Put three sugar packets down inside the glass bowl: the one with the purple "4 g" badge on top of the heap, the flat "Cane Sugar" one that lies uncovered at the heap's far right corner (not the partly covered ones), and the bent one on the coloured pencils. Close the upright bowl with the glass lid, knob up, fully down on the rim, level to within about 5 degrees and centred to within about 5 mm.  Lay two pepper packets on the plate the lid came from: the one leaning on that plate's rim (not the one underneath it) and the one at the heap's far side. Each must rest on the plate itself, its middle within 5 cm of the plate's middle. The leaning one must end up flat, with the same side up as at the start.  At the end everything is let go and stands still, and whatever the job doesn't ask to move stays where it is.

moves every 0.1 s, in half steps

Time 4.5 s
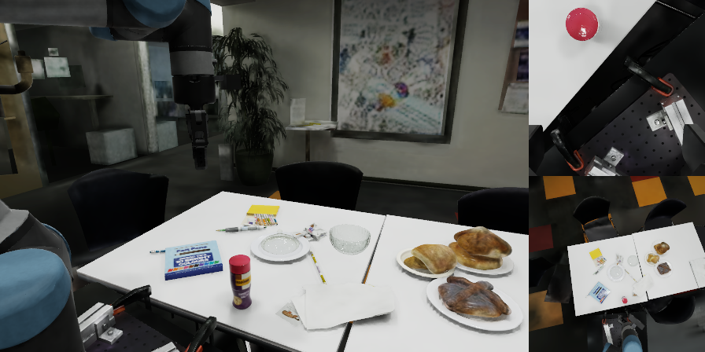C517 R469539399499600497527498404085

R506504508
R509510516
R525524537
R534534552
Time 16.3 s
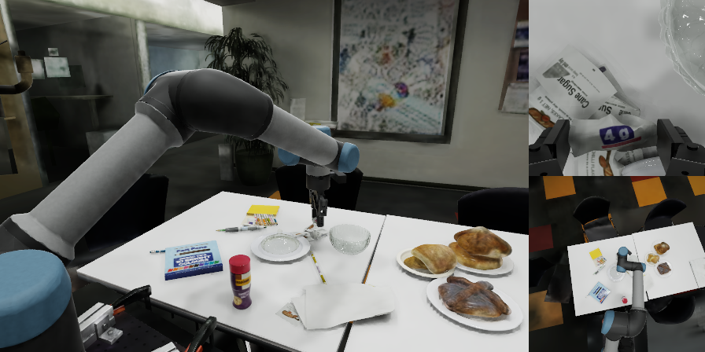C517 R539615499500600499514499401053

R571418438503460500490
R591460415503456500490
R593498414502462499490
R576504428502474499490
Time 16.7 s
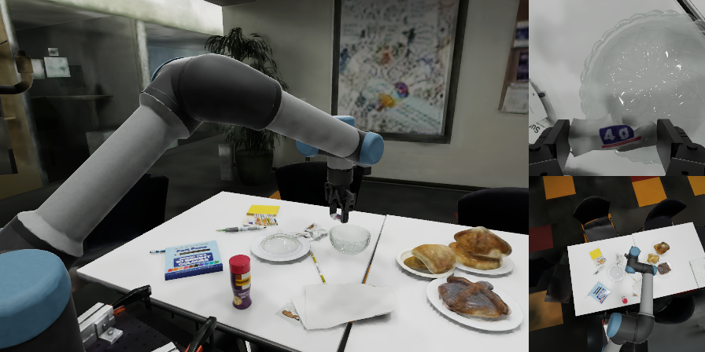C517 R555606484500600500540500408053

R550506453502488499490
R533506468
R514502485
R506498495
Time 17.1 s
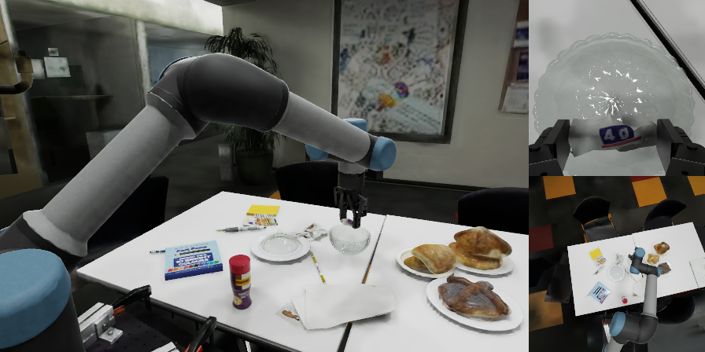C517 R561608479501600500543500410053

hold
R500496500
hold
hold
R500496500
R500496500
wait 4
R503508500
R503518500
R503544500
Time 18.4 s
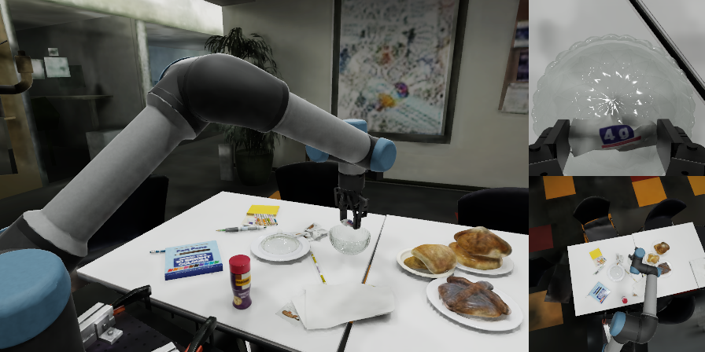C517 R561609479501600501543500410053

R503564500
R503576500
R500572500
R499556498
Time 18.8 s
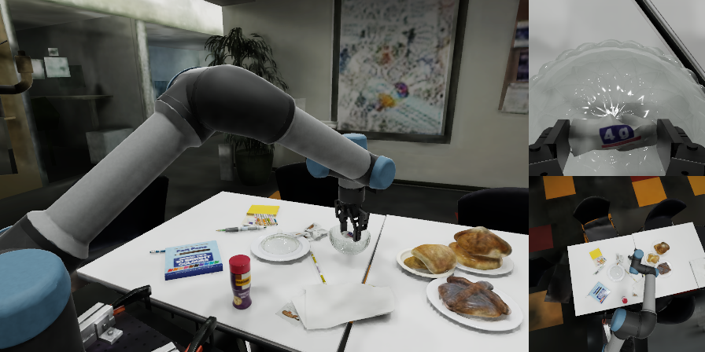C517 R562619479501600501543500410053

R498540497
R499522498
R497516500
R497510500498500501514
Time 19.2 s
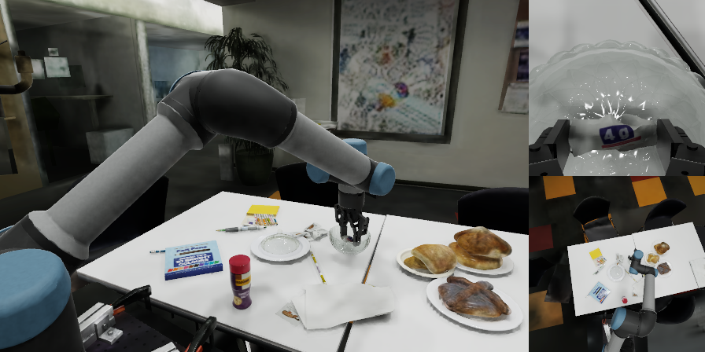C517 R562622479501600501543500410053

R497510500498500501509
R497510500498500501509
R497506500
hold
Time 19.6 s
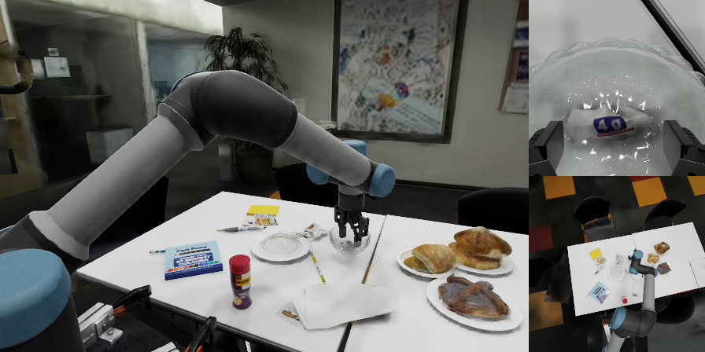C517 R562623479501600500543500410062

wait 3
R500490500
R500478500
R500446503
R500420503
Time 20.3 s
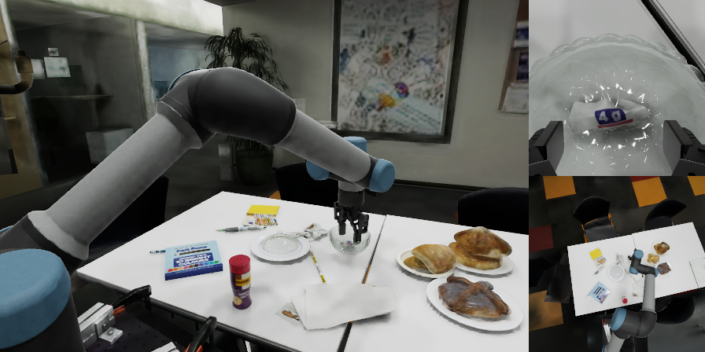C517 R561619479500600500543500410062

R480400530505482504492
R456398555512464509492
R430440590518442511493
R419486602521436515500
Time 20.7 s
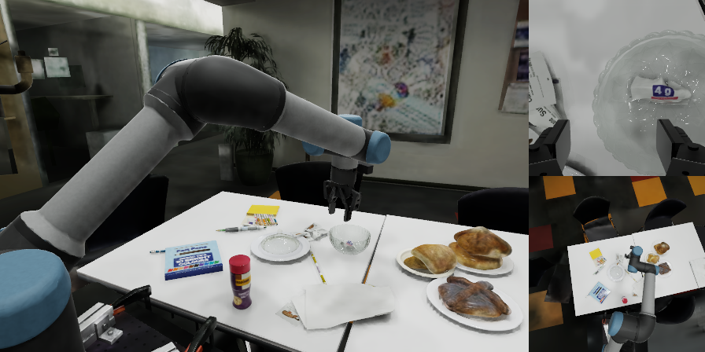C517 R554605487495600505559507420054

R426526595516446511500
R440536577512462509500
R462532546505484504500
R475522531504494502500
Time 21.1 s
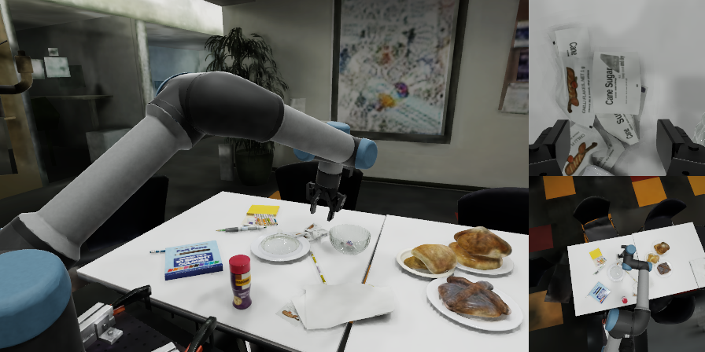C517 R542611502486599511578517440054

R491510514
R496504508
hold
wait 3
R501506502500500500495
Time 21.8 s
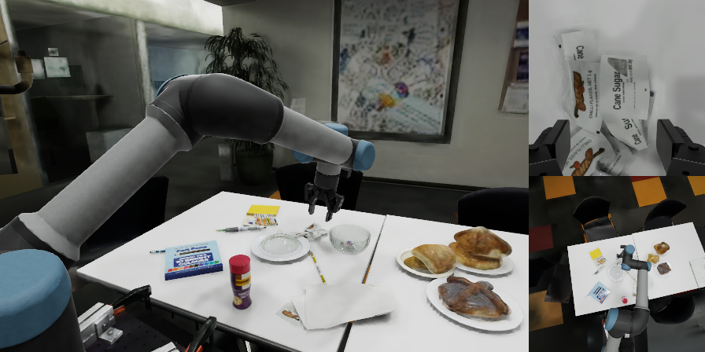C517 R541612503487598511578517440054

R501516502500500500495
R501538502499502498495
R500554500
R500556500
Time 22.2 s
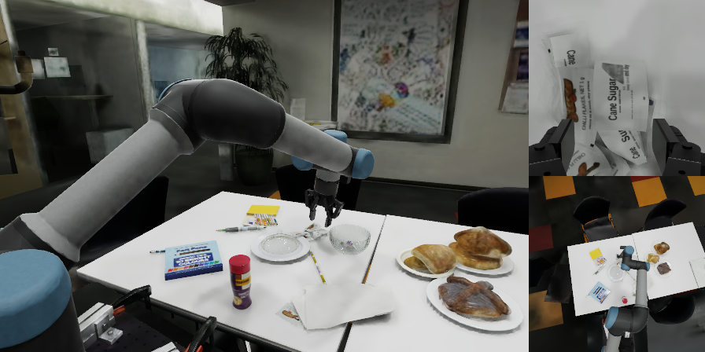C517 R542619504487599511577517439049

R499548498
R499534498
R499526498
R499514498
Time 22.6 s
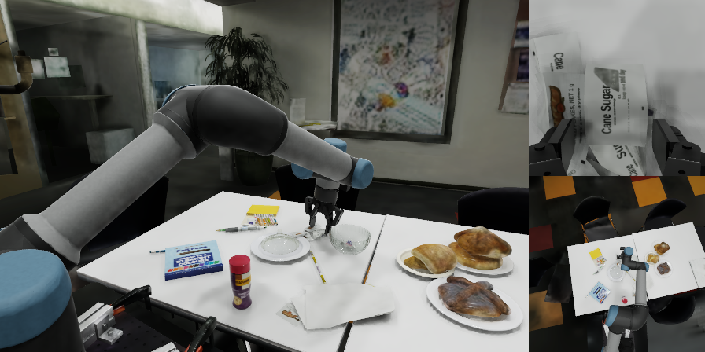C517 R542624504487599511577517439049

R499508498
hold
hold
R499504498500500500494
R499504498500500500494
